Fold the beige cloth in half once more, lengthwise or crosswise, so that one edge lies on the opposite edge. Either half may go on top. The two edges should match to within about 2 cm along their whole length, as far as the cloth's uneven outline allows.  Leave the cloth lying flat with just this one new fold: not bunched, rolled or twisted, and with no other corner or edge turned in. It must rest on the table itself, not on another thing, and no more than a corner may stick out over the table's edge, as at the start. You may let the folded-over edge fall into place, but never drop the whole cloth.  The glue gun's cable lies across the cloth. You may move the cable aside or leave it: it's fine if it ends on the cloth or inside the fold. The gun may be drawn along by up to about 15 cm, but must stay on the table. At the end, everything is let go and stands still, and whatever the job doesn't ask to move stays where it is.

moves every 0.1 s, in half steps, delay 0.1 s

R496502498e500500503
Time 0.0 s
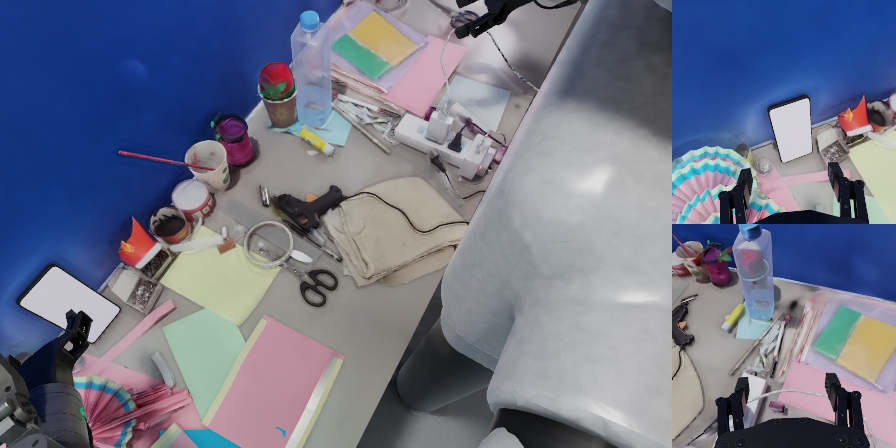C564 R550634415419558509515505599073e642595338 L413637280446560559573498568073e516622210

R480510490499496498500e500498510
R457520480500492497500e501498522
R439528465499488496500e501496532
R427538449500484493500e501494542
R419544435500482493500e500492550
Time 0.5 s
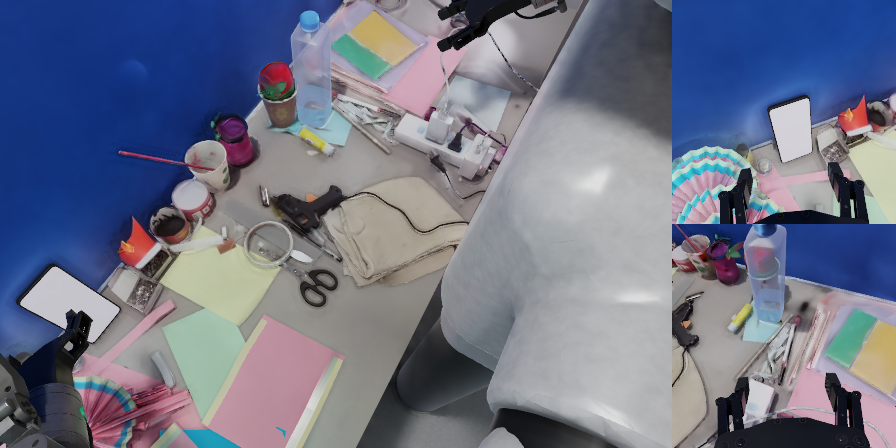C564 R541639410420560505510505599072e642594343 L413637280446560559573498568073e516622210

R419552418500480490500e499488556
R424558402500476487500e497486560
R436560388500474487500e494484562
R452562379502476486500e492480563
R473564370502476483500e489476563
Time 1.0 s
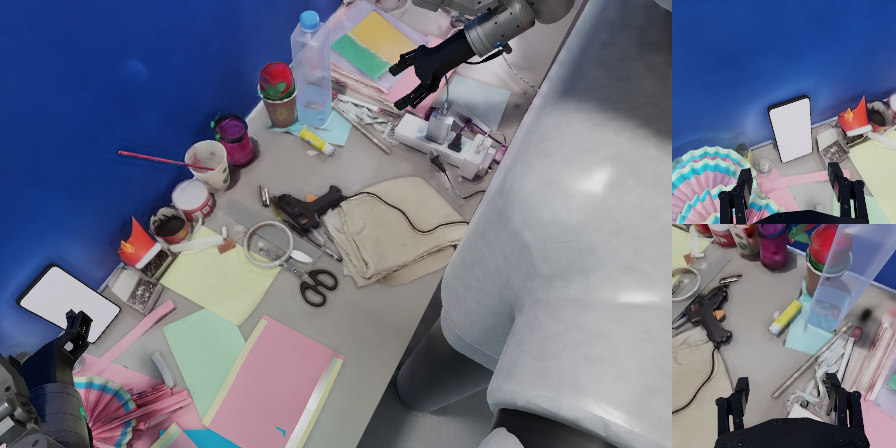C564 R523653388427568493493503600072e641591358 L413637280446560559573498568073e516622210

R492560366502474483500e487474562
R513558373502474483500e485474561
R530554380504476482500e485472556
R546546391505480484500e484472552
R554538402505480484500e483470548
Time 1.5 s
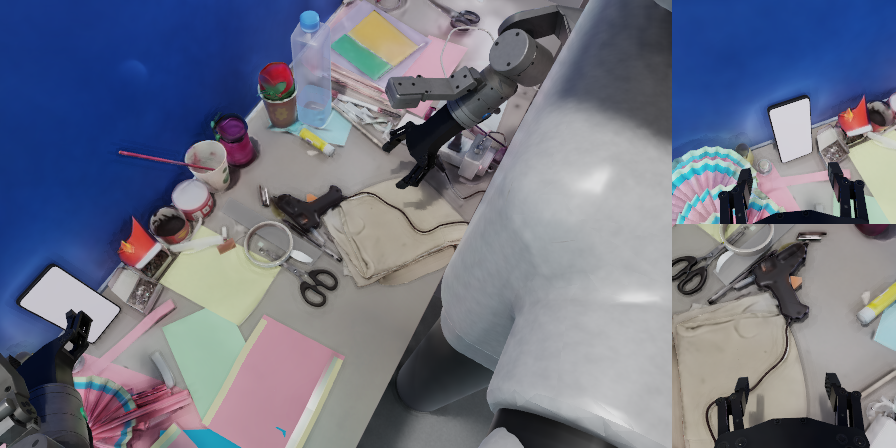C564 R525669358441579483474501596072e638585373 L413637280446560559573498568073e516622210

R562532419505482484500e484474542
R558524437505484486500e486476535
R552518449503488490500e488480527
R539512466502492493500e490484520
R526506478502494496500e494490512
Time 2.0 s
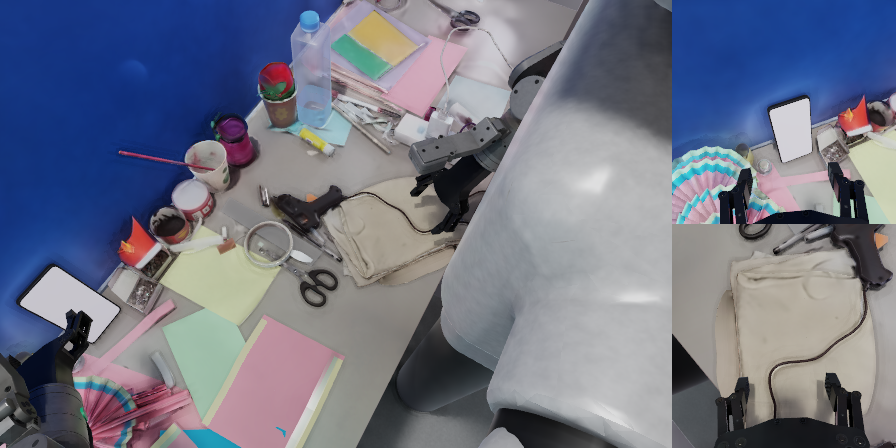C564 R538676342453586480462500592072e635579382 L413637280446560559573498568073e516622210

R510502490e496496505
R502500496
hold
hold
hold
R499508498500500500460
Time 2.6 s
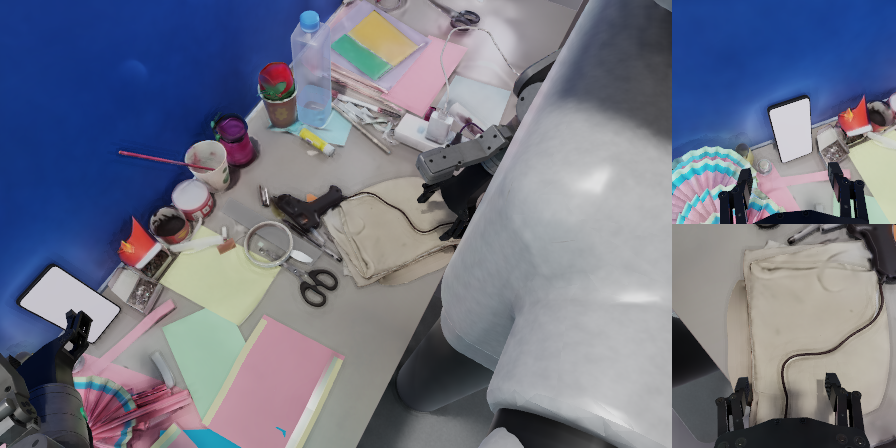C564 R541676340454587480460500592072e634578383 L413637280446560559573498568073e516622210

R500518497500502500460
R501524494499502498460
R501520494499502498479
R499518498500502500491
R500518497
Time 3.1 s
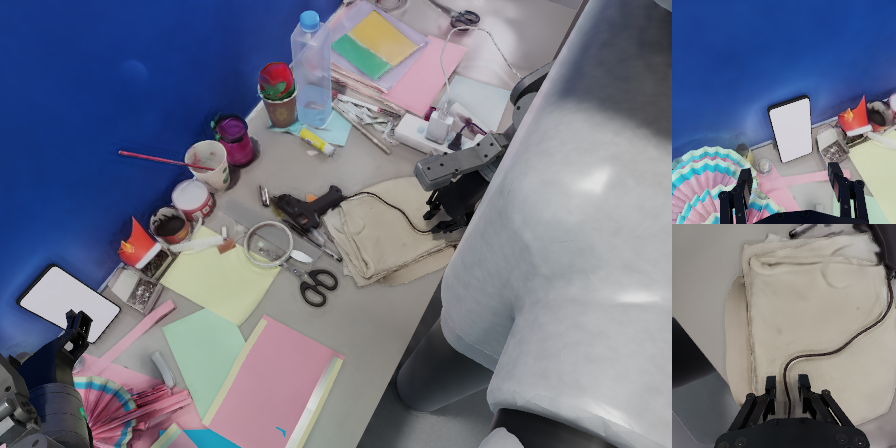C564 R541680339454587481461500592021e634581381 L413637280446560559573498568073e516622210

R499516496
R499514496
R500512497
R500512497
R499510496
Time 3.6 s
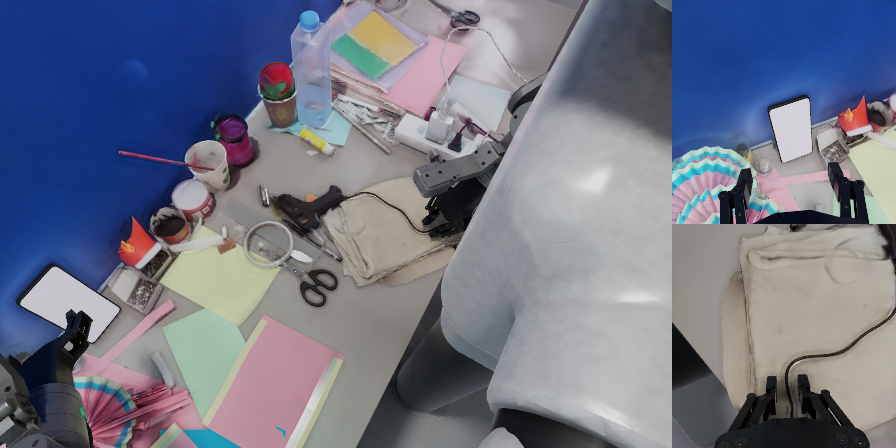C564 R541684339454587481461500592020e634584379 L413637280446560559573498568073e516622210

R499508498
R499508498
R499510498
R500510497
R502508499
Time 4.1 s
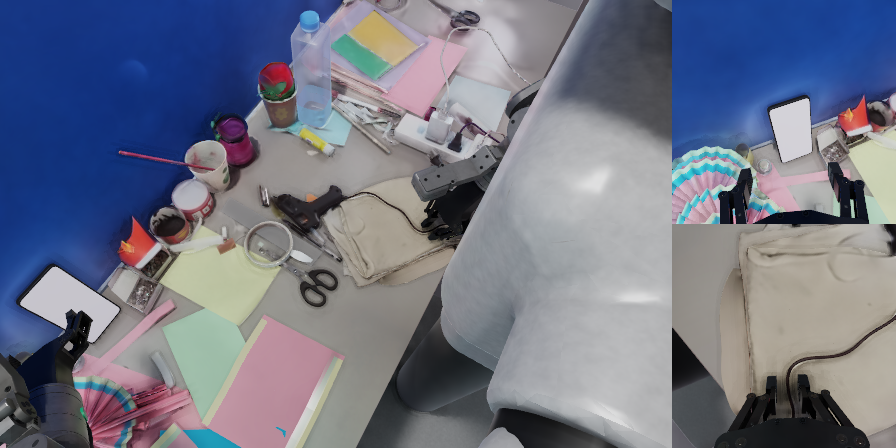C564 R541686338454587481461500592020e634585378 L413637280446560559573498568073e516622210

R502508499
R502508499
R502508499
R502508499499500498480
R502506499499502498480
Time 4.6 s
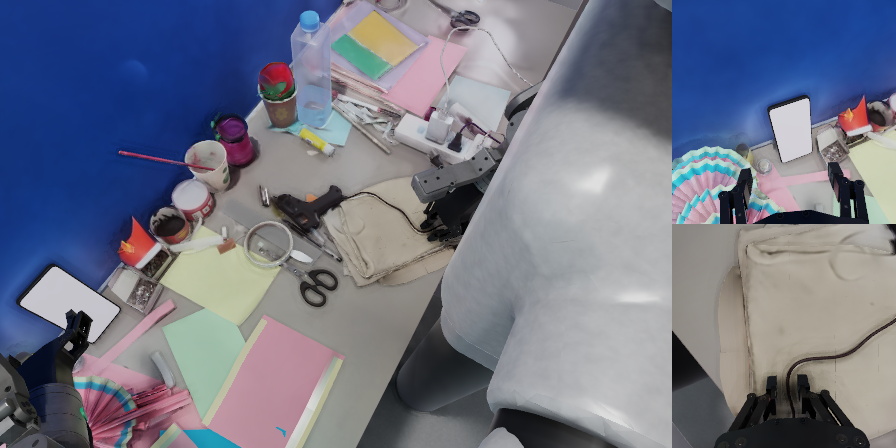C564 R540687339454587481461499592014e634586378 L413637280446560559573498568073e516622210

R505504496499502498491
R503502498
R503502498
R503502498
R503498498
R502492499
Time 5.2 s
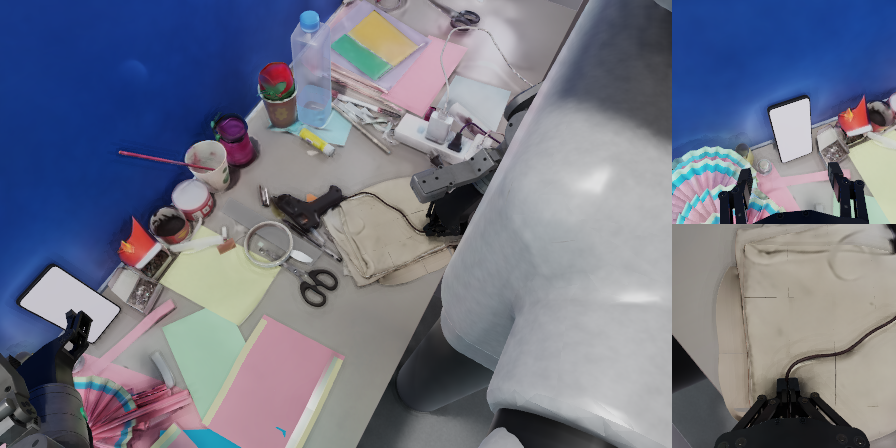C564 R540687338454587481462500592002e634586378 L413637280446560559573498568073e516622210

R501492502
R500496503
hold
R497498502
R497498502
R497498502
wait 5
R500498513
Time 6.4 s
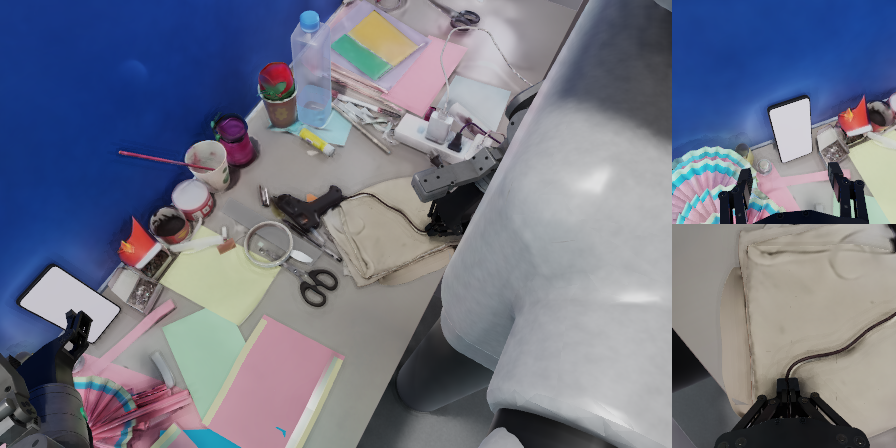C564 R541687338454587481462500592002e634585378 L413637280446560559573498568073e516622210

R498498524
R502500529
R502500529
R502500529
R502500529
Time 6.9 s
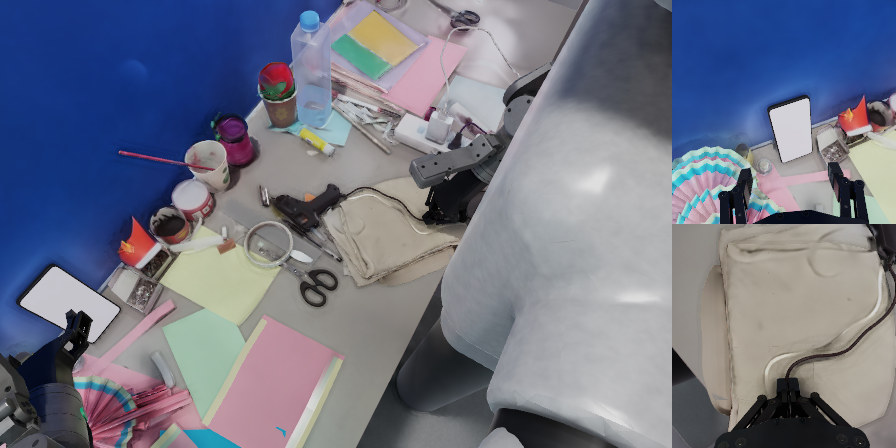C564 R540686344454587481462500592002e633583381 L413637280446560559573498568073e516622210

R503500530
R504502522
R503504520
R502506523
R501506532
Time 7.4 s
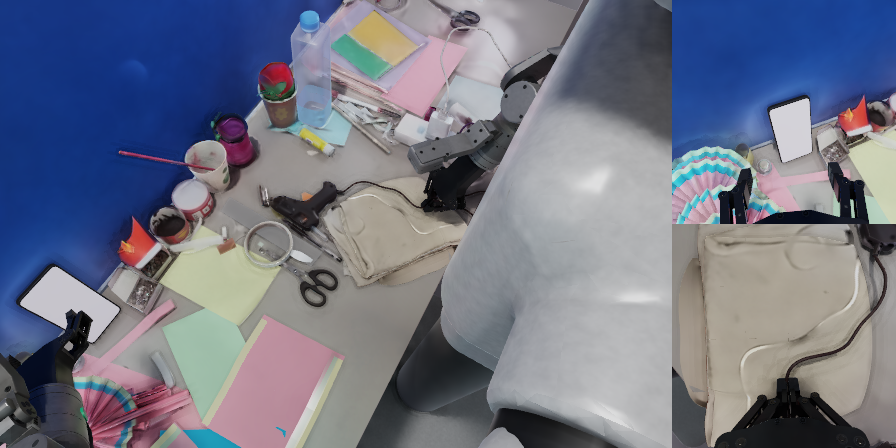C564 R540686350454587481462500592002e632580383 L413637280446560559573498568073e516622210

R500504533
R498504531
R500506530
R500506530
R501504524
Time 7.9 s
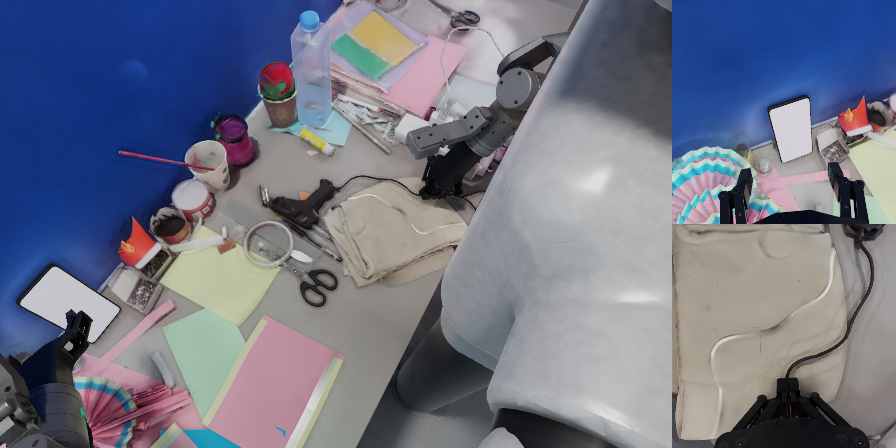C564 R540687358454587481462500592002e631578386 L413637280446560559573498568073e516622210

R500502513500500500538
R500500503500500500538
R500500500500500500528
R502502499500500500509
R503504500
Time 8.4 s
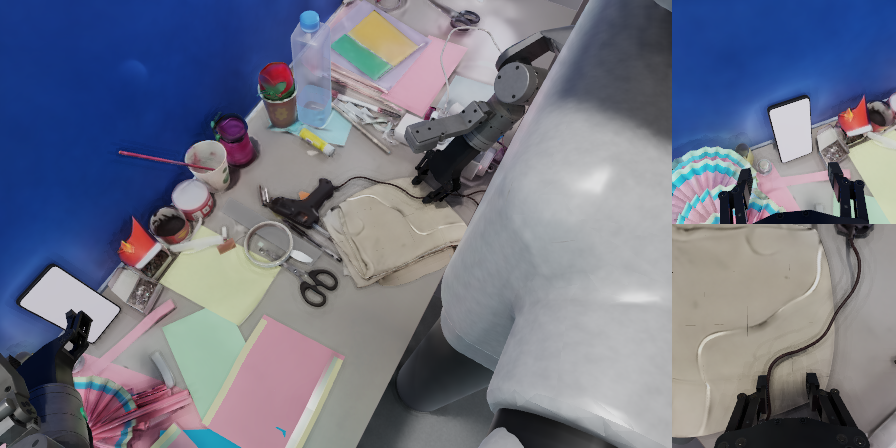C564 R539687360453586481462500592037e631578386 L413637280446560559573498568073e516622210

R504504499
R503502500
hold
R503490498
R504478495
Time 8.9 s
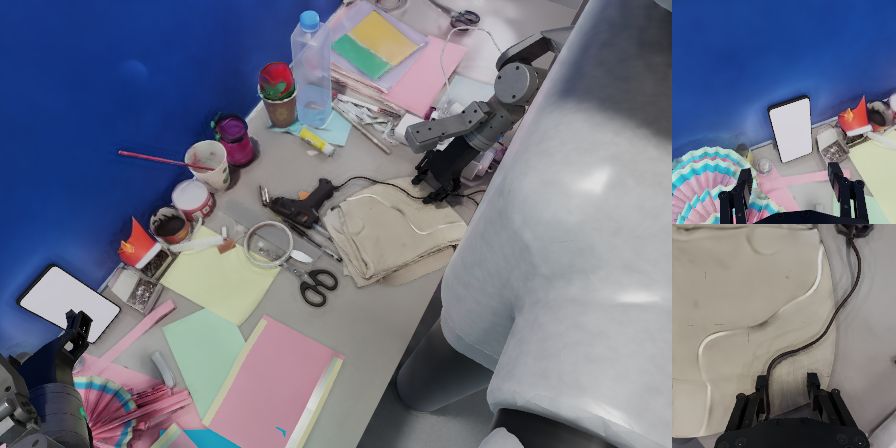C564 R540687360454587481462500592038e631577387 L413637280446560559573498568073e516622210

R504470492
R503470490
R503470490
R502468489
R502468489
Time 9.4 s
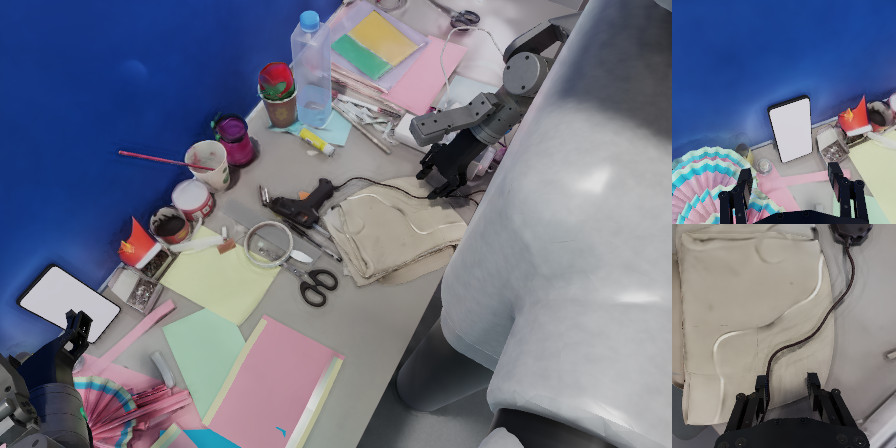C564 R540680359454587482462499593039e630570390 L413637280446560559573498568073e516622210

R502470489
R501480492
R502492493
R499496496
R498496497
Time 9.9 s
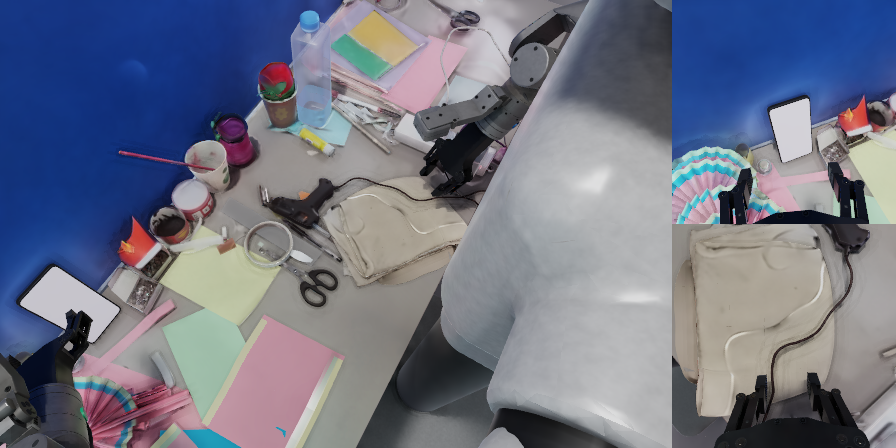C564 R541676358454587481462500592039e629565392 L413637280446560559573498568073e516622210

R496496498
R498498497
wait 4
R496502488
R490504477
R487504472
R485502474
R487502472
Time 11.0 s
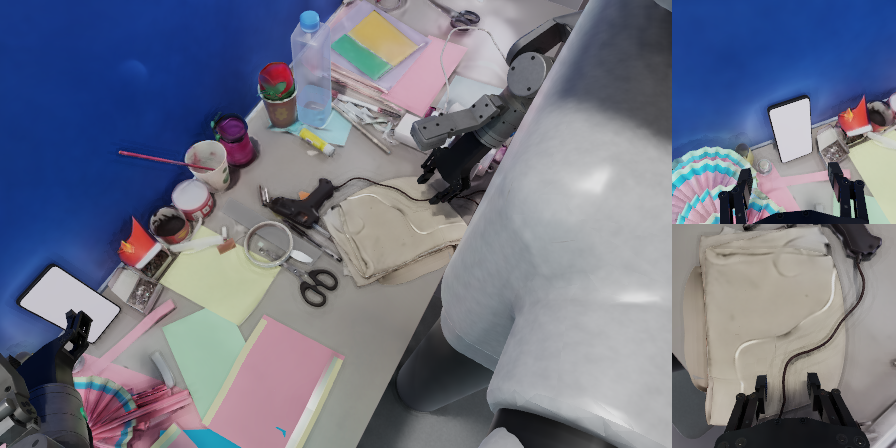C564 R540676353454587481461500592039e630570390 L413637280446560559573498568073e516622210

R487504472
R487504472
R490502483
R490502483
R490504477
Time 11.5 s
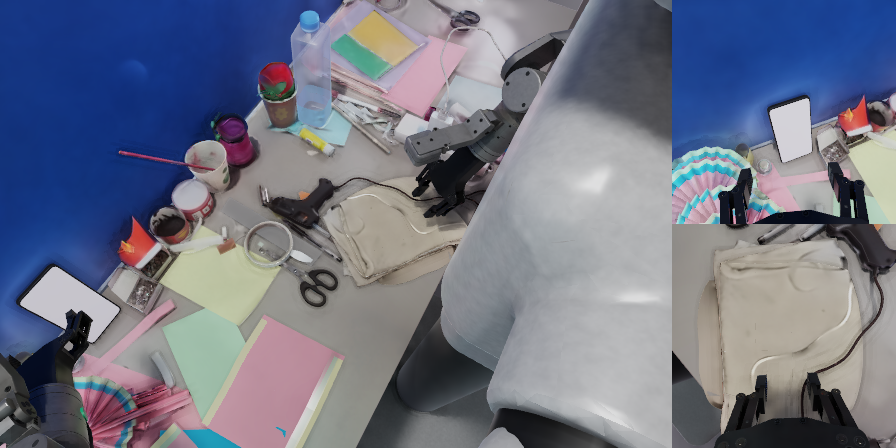C564 R537677347454587481462500592039e632578385 L413637280446560559573498568073e516622210

R488504471
R487504472
R487504472
R488504474
R489504476
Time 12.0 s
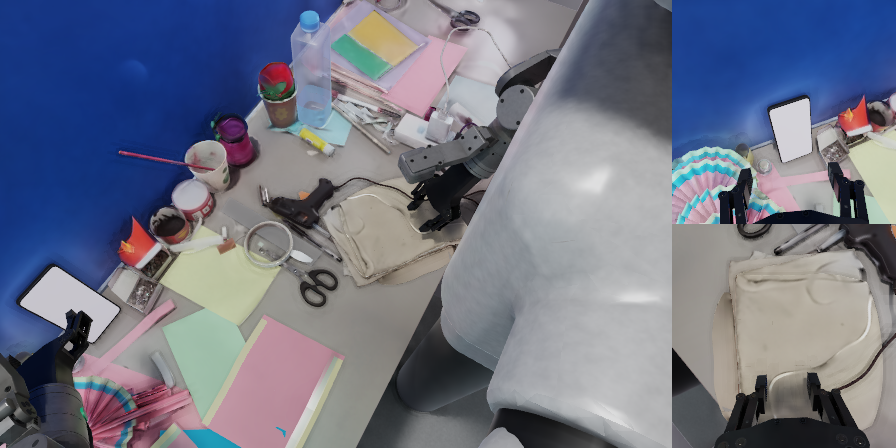C564 R535679341454587481461500592039e632585381 L413637280446560559573498568073e516622210

R491502484
R492502486
R492504486
R492504483
R494504485
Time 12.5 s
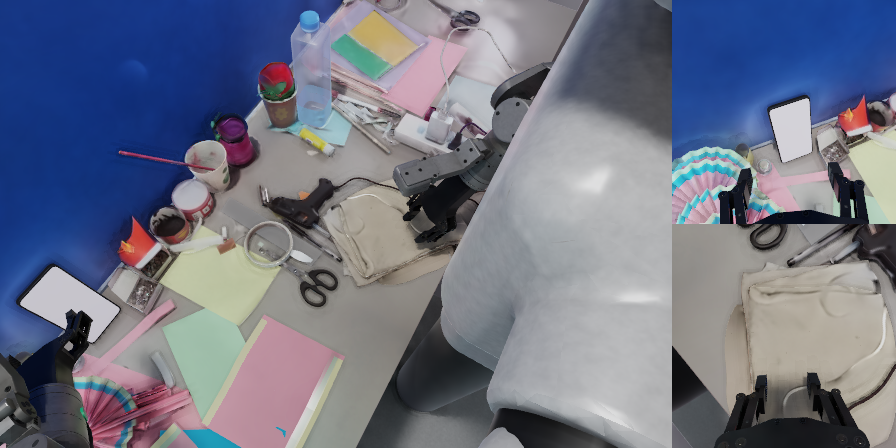C564 R533679336454587481461500592039e631590378 L413637280446560559573498568073e516622210

R495504486
R494504489
R496504491
R497504492
R497504492
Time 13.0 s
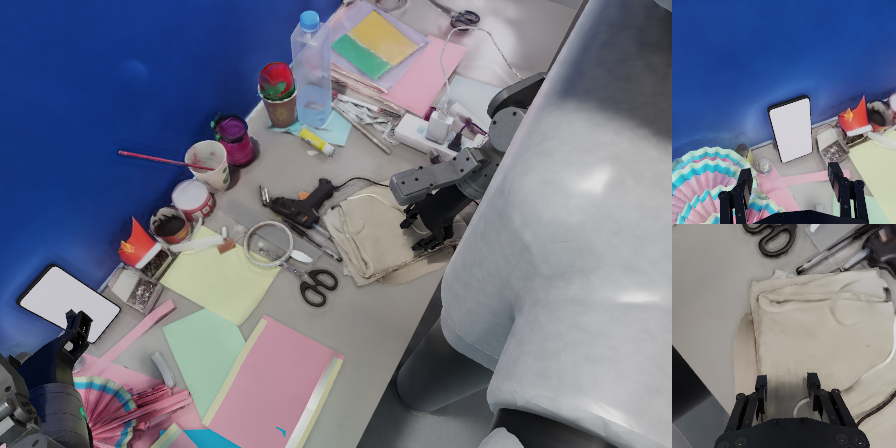C564 R531680333454586481461500592039e631593376 L413637280446560559573498568073e516622210

R497502492
R497502492
R497502492
R497504492
R498504494
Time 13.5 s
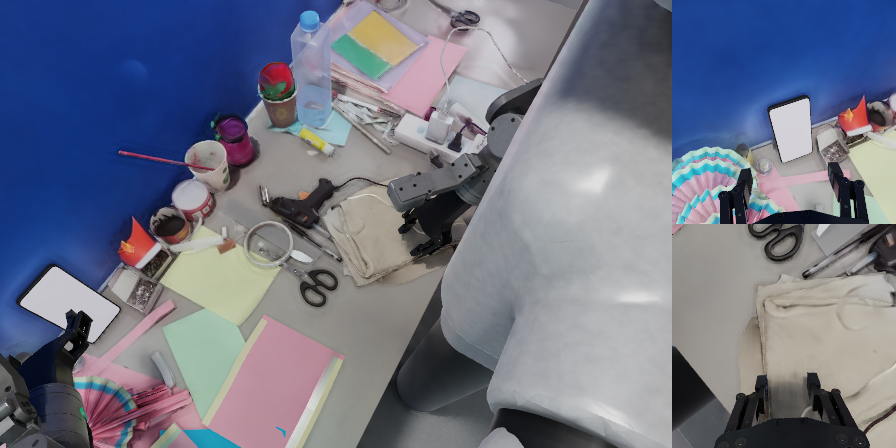C564 R530680331454586481461500592039e630595374 L413637280446560559573498568073e516622210

R498504494
R496502495
R495502494
R495502494
R498504494
